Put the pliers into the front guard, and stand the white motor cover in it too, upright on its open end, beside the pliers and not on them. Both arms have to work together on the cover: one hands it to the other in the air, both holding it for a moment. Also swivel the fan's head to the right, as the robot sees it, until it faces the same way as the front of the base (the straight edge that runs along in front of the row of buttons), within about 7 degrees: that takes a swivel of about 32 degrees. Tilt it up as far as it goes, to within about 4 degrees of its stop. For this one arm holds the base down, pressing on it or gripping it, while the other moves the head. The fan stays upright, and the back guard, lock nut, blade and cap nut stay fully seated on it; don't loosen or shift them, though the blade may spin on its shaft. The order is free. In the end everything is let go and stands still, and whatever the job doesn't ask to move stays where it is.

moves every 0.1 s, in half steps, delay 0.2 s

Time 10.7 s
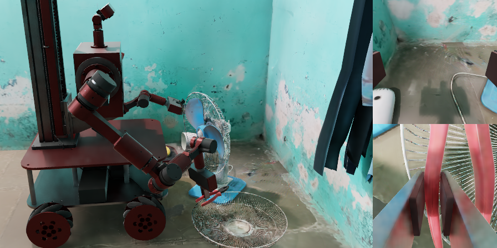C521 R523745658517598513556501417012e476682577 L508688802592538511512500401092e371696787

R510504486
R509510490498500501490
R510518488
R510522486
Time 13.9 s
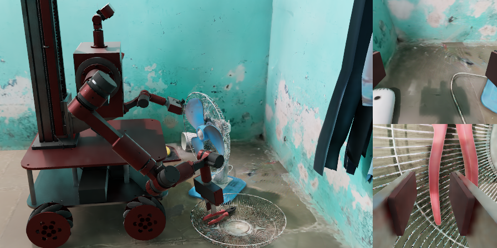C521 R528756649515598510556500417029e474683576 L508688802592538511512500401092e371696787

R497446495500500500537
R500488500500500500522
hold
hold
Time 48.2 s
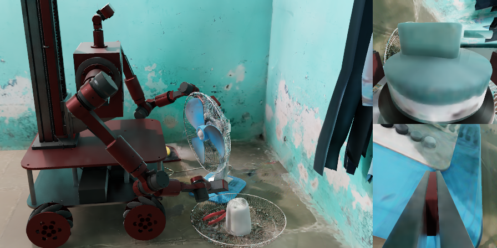C521 R538759695537560571593471476000e461691587 L545682720547541422513409461094e442681806

R498504499
hold
R499502498
R499502498
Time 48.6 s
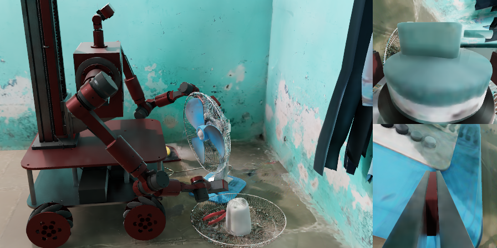C521 R538759695537560571593471476000e461691587 L545682720547541422513409461094e442681805

R499504498
R499504498
R497504497 L502500501499500502460
R497506495 L500500500499500502460
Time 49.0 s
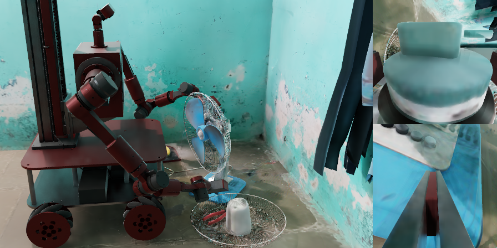C521 R538759695537560571593471476000e461691586 L545682720547541422513409461094e442681805

R495506495 L500500500500500500460
R495508495 L502500501500500500460
R496508493 L500500500500500500460
R496508493
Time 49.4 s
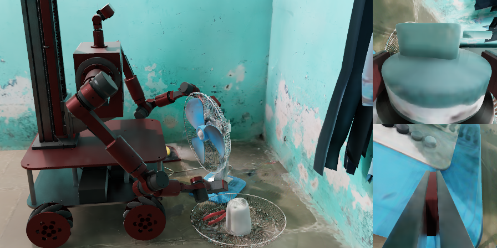C521 R538759694537560571593471476000e460691586 L545682720547540422513409461076e443681805

R496508493
R496508493
R495508495
R497506495
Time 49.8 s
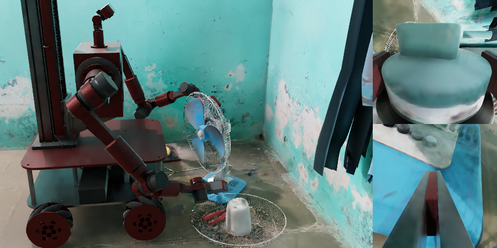C521 R538759694537559571593471476000e460691586 L545682720547540422513409461076e443681805

R497506495
R497508497
R497506497
R497506495
R499506496
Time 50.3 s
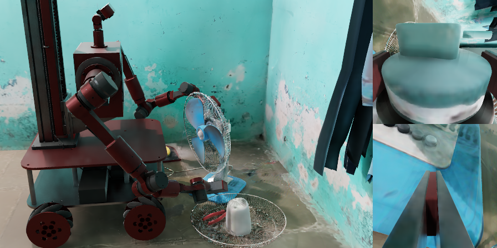C521 R538759694537559571593471476000e460691586 L545682720547540422513409461076e443681805

R497506495
R497506495 L501502504
R497506497 L504502509498500501490
R497508497 L504504509
R497508495 L500504506
R497506495 L502502509
R497506495 L503502511499498502490
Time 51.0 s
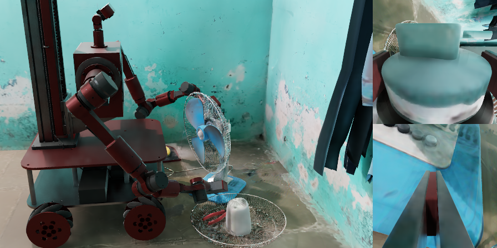C521 R538759694537559571593471476000e460691586 L545682720546540421513409461076e443681806

R497506495 L506502514494496507490
R497506497 L510500517487496511490
R497506495 L510498517484496514490
R499506496 L511498520483496516490
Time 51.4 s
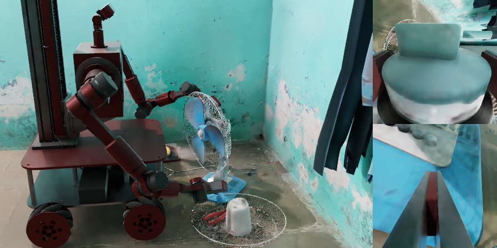C521 R538759694537559571593471476000e460691586 L545681721545538419514408464076e443680807

R497508495 L511498520483496516490
R497506495 L511500520483496516490
R499506496 L511502520483496516490
R497506497 L512502518486496515490
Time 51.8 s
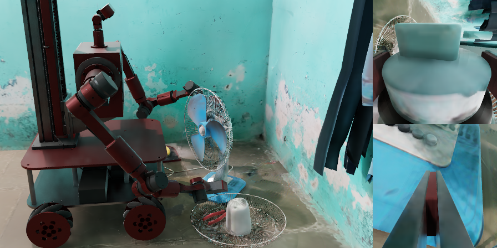C521 R538759694537559571593471476000e460691586 L547681725542532415520405475076e444679808

R497506495 L509502513490496512490
R499506496 L507502512490496512490
R497506495 L508502515489496511490
R497508495 L508502515489496511490
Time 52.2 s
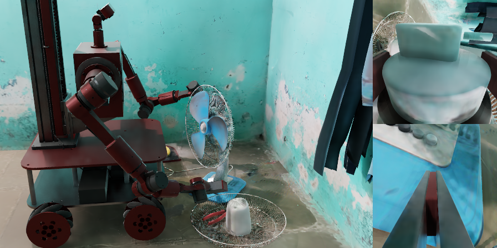C521 R538759694537559572593471476000e460691586 L549681727541528413525405481076e444679808

R499508496 L506502510493496509490
R497506495 L506504508493498509490
R497506495 L507504510491498510490
R499506496 L507502510492498508490
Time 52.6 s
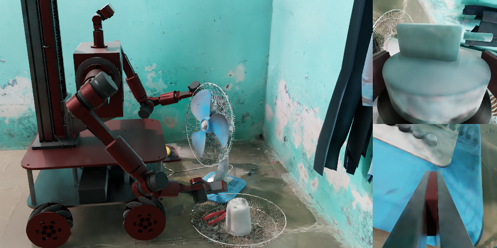C521 R538759694537559572593471476000e460691586 L550681729540525412528405486077e444679808

R497506497 L506504510493496509490
R497506495 L506504510493496509490
R499506496 L506504508493498509490
R497508495 L506502508494498507490
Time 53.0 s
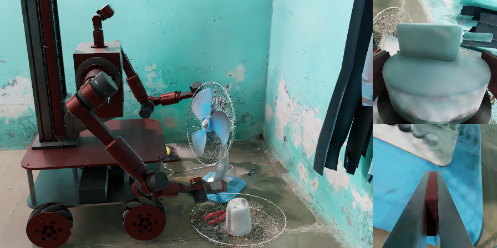C521 R538759694537559571593471476000e460691586 L551681731540522411531405491077e445678808

R497506495 L506502510494498507490
R499506496 L506504510493498509490
R497506495 L506504508493498509490
R497506495 L504504507494498507490
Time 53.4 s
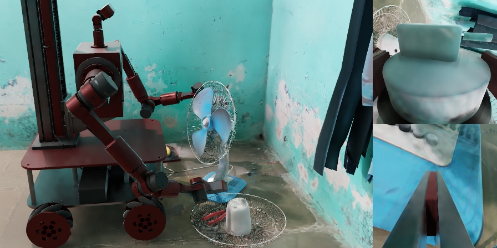C521 R538759694537559572593471476000e460691586 L551681732539520410533406493077e445678808

R499506496 L504504507494498507490
R497506497 L506502508494498507490
R497508495 L506502508494498507490
R499506496 L507502506494498507490
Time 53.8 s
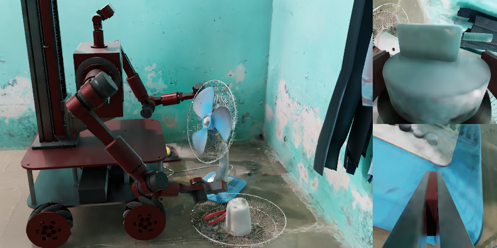C521 R538759694537559571593471476000e460691586 L552681733539517410535406497077e446678807

R497506495 L505502504496498505490
R497506495 L503502503
R499506498 L503504505498498506490
R497506495 L503502503498498506490
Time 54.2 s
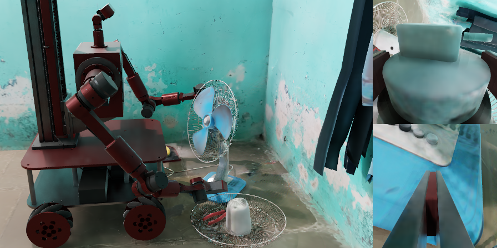C521 R538759694537559571593471476000e460691586 L552681733538516409536407499077e447677807

R497506495 L503502503498498506490
R499506496 L503504503498498506490
R499506496 L503502503496496505490
R497506497 L503502505498496506490
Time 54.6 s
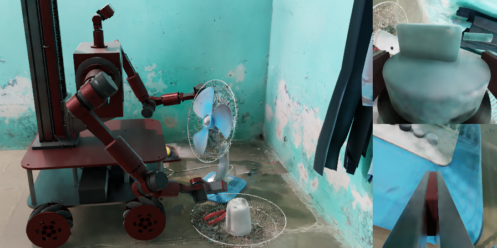C521 R538759694537559571593471476000e460691586 L553681733538516409536407498077e447677807

R497506495 L503504503
R497506495 L501502502
R497506497 L501502504
R499506496 L503502503
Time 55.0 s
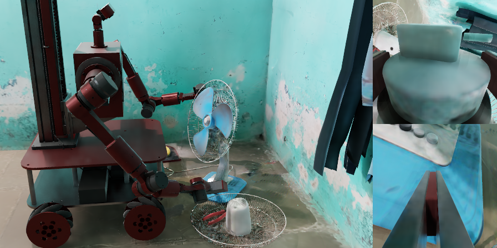C521 R538759694537559571593471476000e460691586 L553681733539516409536407499077e446678807

R497506495 L503502503
R497506495 L502502501499500504517
R497506495 L502502499501500502517
R497506495 L504502499506500500509
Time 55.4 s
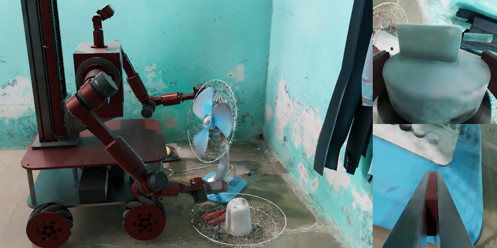C521 R538759694537559571593471476000e460691586 L553682734539516409537407499080e446678807

R499506498 L504498495507500498500
R497506497 L501498496
R497506495 L501498496506502500500
R499506496 L502500494508502500500
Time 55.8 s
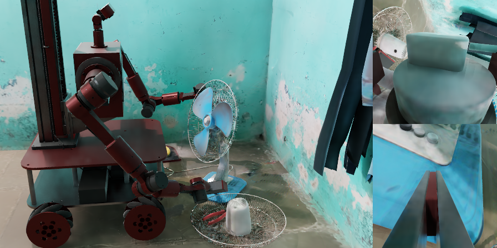C521 R538759694537559571593471476000e460691586 L554683734540520411538408497094e447677808

R497506497 L502498494508502500500
R497506497 L501500496506502500500
R499506496 L498500499515506506500
R499504498 L496500499525508513500
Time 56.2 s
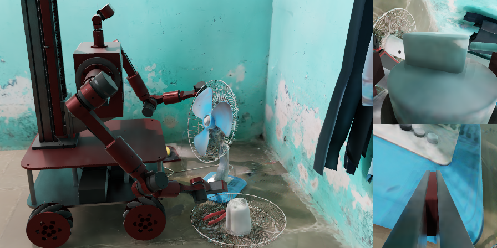C521 R538759694537559571593471476000e460691586 L554683733539525411538408491094e449675809

R499504498 L500498500527510514500
R499506496 L501500502527510514500
R499506498 L501498502528510512500
R497504497 L499498502526510511500
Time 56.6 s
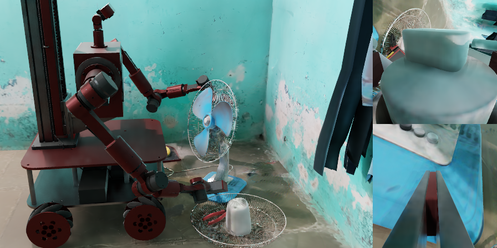C521 R538759694537559571593471476000e460691586 L554683733530543415545415473094e457667812

R497504495 L499500502527508514500
R499506498 L500498500527510514500
R499506498 L502496501514506508500
R497504497 L502494499
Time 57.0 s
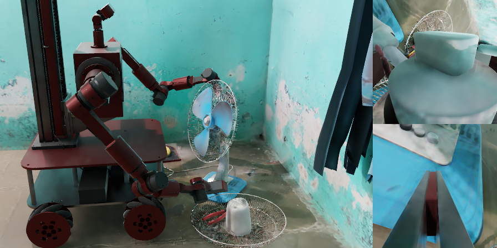C521 R538759694537560571593471476000e460691586 L553684734519563424551428453094e466656813

R497506497
R499506498
R499504496
R497506495
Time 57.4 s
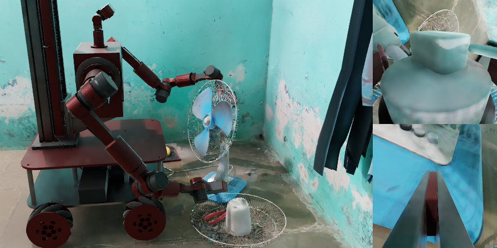C521 R538759694537559571593471476000e460691586 L554683733516566427551431449094e470652812

R499506498
R499506498
R497506495
R497504497 L499500502500500500460
R499504498 L500500500500500500460
R499506496 L500500500500500500460
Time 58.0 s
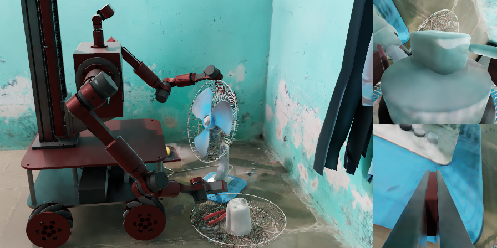C521 R538759694537559571593471476000e460691586 L554683733516566427551431449085e470652812

R499506498 L500502500500500500460
R499506498 L500500500500500500460
R499504496 L497500503501486502490
R497504497 L496502507504474507490
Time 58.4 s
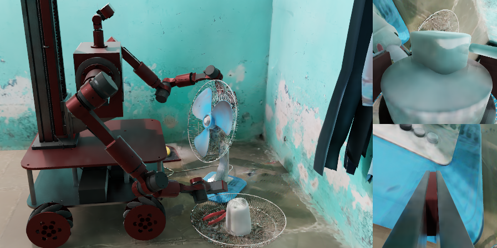C521 R538759694537559571593471476000e460691586 L554683733516566427551431449076e469652812

R497506497 L496504507504480507490
R499506496 L496502505502482507490
R499504498 L495500505502476509490
R499504498 L495502505502476509490
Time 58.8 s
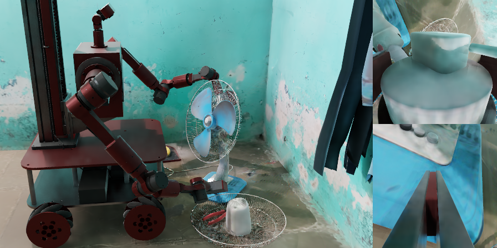C521 R538759694537559571593471476000e460691586 L553683734524569431558433453076e467655814

R497506495 L495502505502478509490
R497506497 L495500503502478509490
R499504498 L495500503502478509490
R499506496 L497502503502484509490
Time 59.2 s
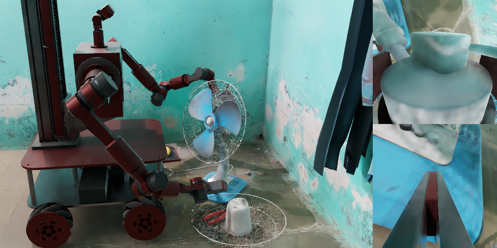C521 R538759694537559571593471476000e460691586 L552683736531572438568437461076e464658815

R497506497 L497502503502484507490
R497504497 L495500503502478509490
R499506496 L494500500502476509490
R499506498 L496500501500482506490
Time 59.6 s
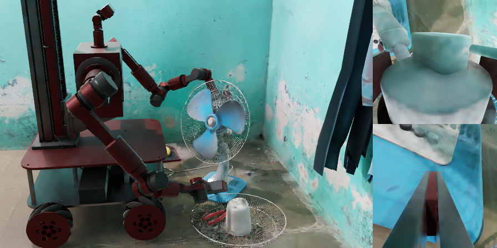C521 R538759694537560571593471476000e460691586 L551683736535575444574441468076e463659814

R497506497 L496500501500484506490
R499506496 L496500501502478507490
R499504496 L496500501502476507490
R497506497 L498498501500484506490
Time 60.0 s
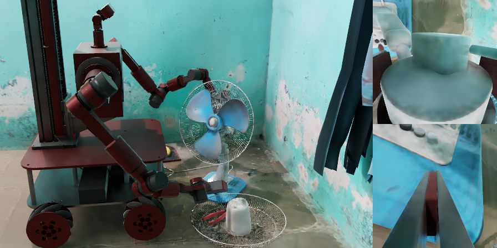C521 R538759694537559571593471476000e460691586 L550683737539577450579444474076e463661813

R499506498 L500500500499492504490
R499504496 L501500498497494503490
R497506497 L500500500497494503490
R497506497 L500500500497494503490
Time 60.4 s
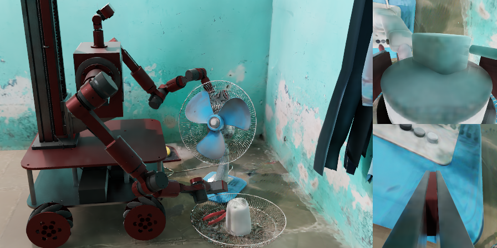C521 R538759694537559571593471476000e460691586 L549683737541579454581446479076e463662812

R499504496 L501500498497494503490
R499506498 L501500498497494503490
R497506497 L500500500497494503490
R497504495 L500500500497494503490
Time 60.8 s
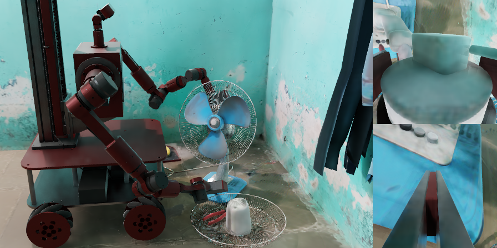C521 R538759694537559571593471476000e460691586 L550683737541579454581446479076e463662811

R499506496 L501500498497496503490
R499506498 L501500498497496503490
R497504497 L500500500497494503490
R497504497 L500500500498494501490
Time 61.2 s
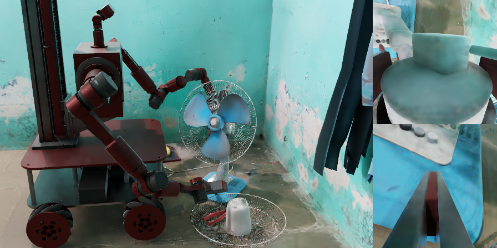C521 R538759694537559571593471476000e460691585 L550683737541579454581446479076e463662811

R499506498 L500500500498496501490
R499506498
R497506497
R497506497
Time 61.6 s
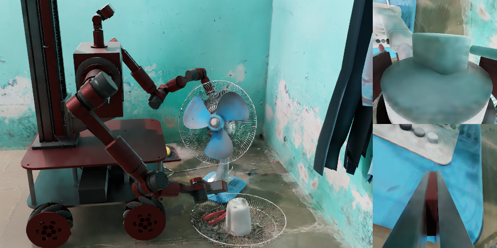C521 R538759694537559571593471476000e460691585 L549683737541579454582446480076e463662811

R499504498
R499504496
R497506497
R497506497
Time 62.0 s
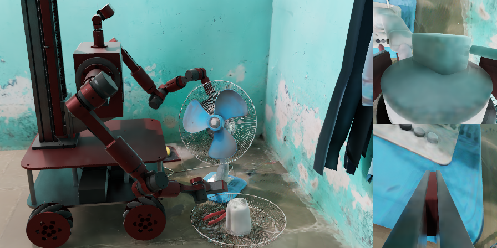C521 R538759694537559571593471476000e460691585 L549683737541579454582446480076e463662811

R499506496
R497506497
R497504497
R499506498
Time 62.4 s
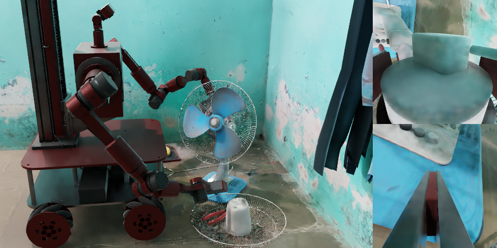C521 R538759694537559571593471476000e460691585 L549683737541579454582446480076e463662811

R499506498
R497504497
R497506497
R499506498
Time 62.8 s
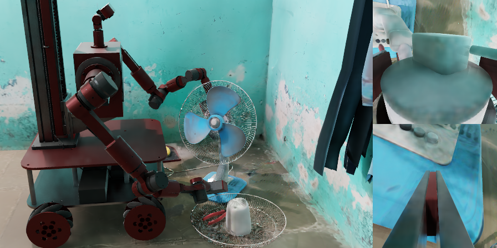C521 R538759694537559571593471476000e460691585 L549683737541579454582446480076e463662811

R499504498
R497506497
R497506497
R499506496
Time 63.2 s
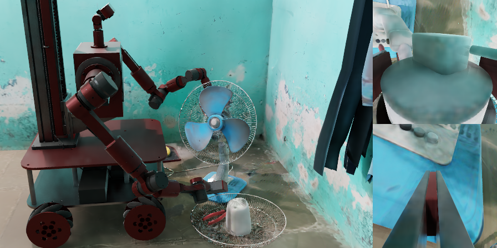C521 R538759694537559571593471476000e460691585 L549683737541579454582446480076e463662811

R499504498
R497504497
R497506497
R499506498
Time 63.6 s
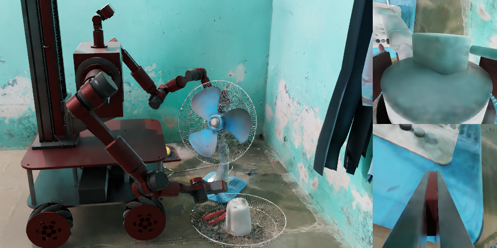C521 R538759694537559571593471476000e460691585 L549683737541579454582446480076e463662811

R497506497
R497504497
R499506496
R499506498
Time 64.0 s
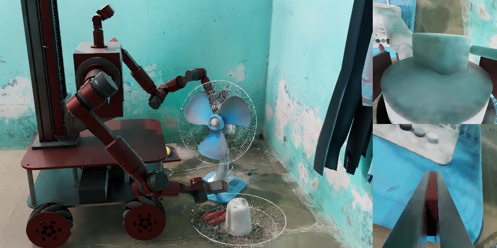C521 R538759694537560571593471476000e460691585 L549683737541579454582446480076e463662811

R497504497
R497506497
R499506498
R499504496
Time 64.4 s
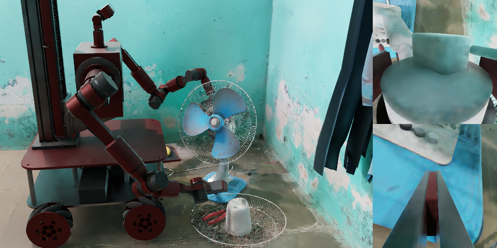C521 R538759694537560571593471476000e460691585 L549683737541579454582446480076e463662811

R497506497
R497506497
R499504498 L501500498498496501517
R499504498 L500500500498496501517
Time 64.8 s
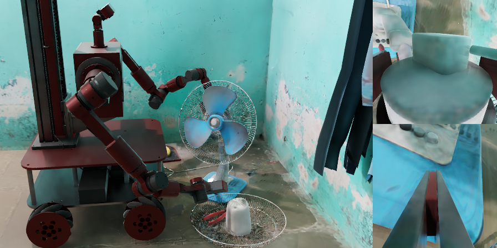C521 R538759694537559571593471476000e460691585 L549683737541579454582446480076e463662811

R497506497 L500500500500502500510
R497506497
R499506496
R499504498
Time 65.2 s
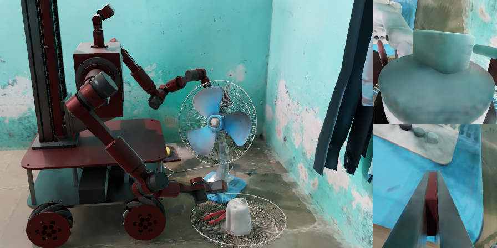C521 R538759694537559571593471476000e460691585 L549683737541579454583447483094e463662811

R499488502 L491482510
R503474505 L482466520
R493452488 L475452530
R483434470 L469438537
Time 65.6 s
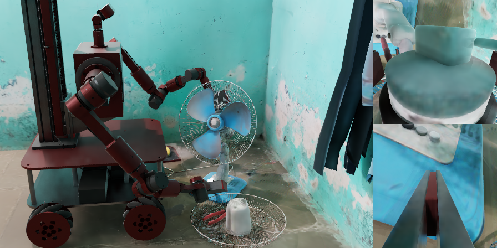C521 R537759693536561570593471477000e460691584 L548681737540579453583447482094e463661812

R482428462 L465430542
R479434457 L462426546
R487464473 L478458527
R498494493 L496490505
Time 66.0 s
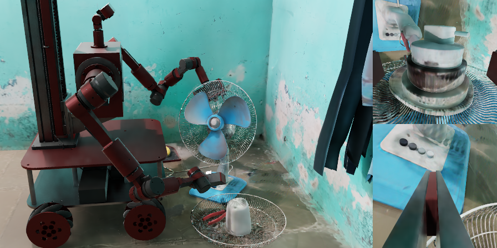C521 R533743686536561570593471477000e458691575 L540666747540579453583447483094e463657819

hold
hold
hold
hold
